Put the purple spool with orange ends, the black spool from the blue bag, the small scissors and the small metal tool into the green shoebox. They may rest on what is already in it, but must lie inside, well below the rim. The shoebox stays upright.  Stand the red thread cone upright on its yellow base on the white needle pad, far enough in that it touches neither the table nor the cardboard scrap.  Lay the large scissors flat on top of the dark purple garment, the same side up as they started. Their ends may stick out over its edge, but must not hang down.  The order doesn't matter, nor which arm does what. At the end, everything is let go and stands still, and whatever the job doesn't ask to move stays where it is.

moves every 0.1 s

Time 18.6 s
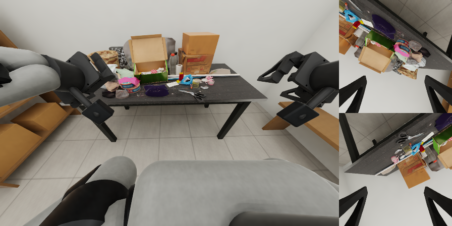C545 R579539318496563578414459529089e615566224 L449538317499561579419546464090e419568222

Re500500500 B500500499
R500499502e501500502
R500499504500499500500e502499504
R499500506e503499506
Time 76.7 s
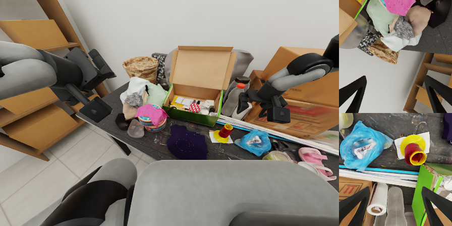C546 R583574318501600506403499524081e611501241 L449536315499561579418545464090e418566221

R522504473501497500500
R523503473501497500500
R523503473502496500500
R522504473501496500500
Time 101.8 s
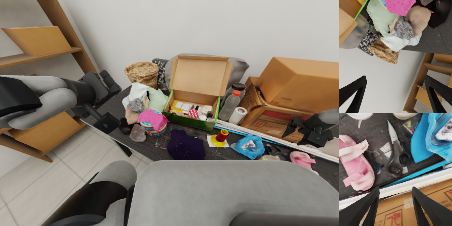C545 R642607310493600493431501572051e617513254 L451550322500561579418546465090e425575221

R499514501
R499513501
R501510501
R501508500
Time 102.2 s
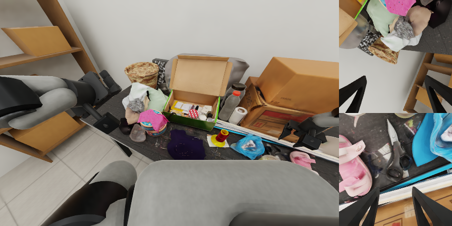C545 R642612310493599492430500572051e618515256 L451550322500561579418546465090e425575221

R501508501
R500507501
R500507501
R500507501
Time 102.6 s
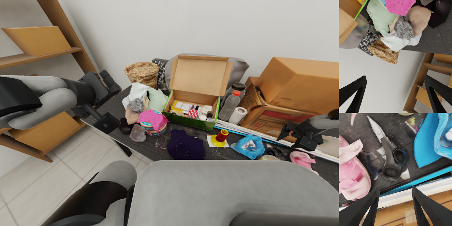C545 R643614310493599492430500572051e618516257 L451550322500561579418546465090e425575221

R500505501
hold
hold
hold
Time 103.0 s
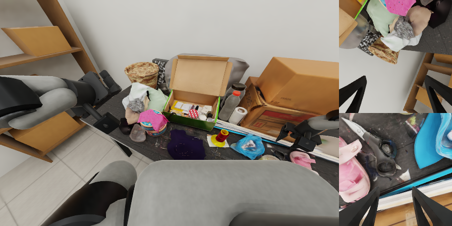C545 R643616310493599492430500572051e618516258 L451550322500561579418546465090e425575221

hold
R500500499500495500500
R500500497500490500500
R498500494499485501500
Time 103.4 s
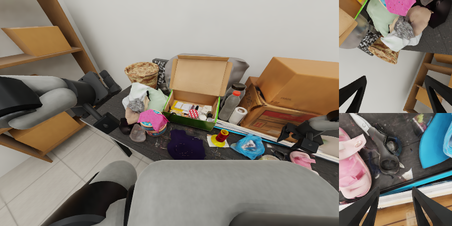C545 R644616309495600492424501565051e618517258 L451550322500561579418546465090e425575221

R496500493499482501500
R495501493499480501500
R495501492499480501500
R497501491499480501500
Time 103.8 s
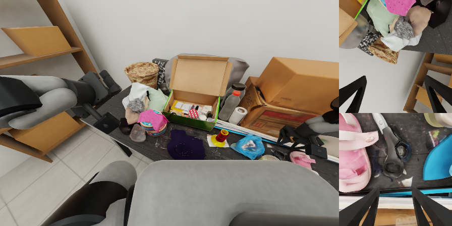C545 R643617308497600491409501540051e618517259 L451550322500561579418546465090e425575221

R498501491499481501500
R499509492500487501500
R499515494500494501500
R499516494499496500500
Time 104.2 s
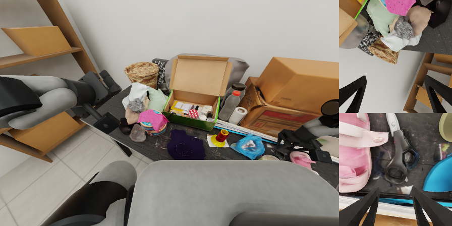C545 R644621306498600491403501525051e619518259 L451550322500561579418546465090e425575221

R499511495
R497509498
R497509499
R498509498
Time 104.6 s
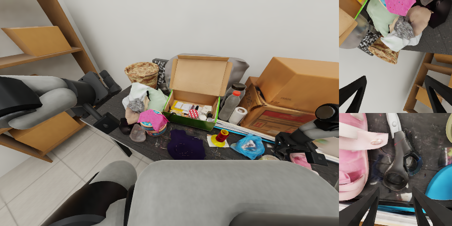C545 R643625306498600490403501523051e619520260 L451550322500561579418546465090e425575221

R500507498
R500506498
R499506498
R499507498
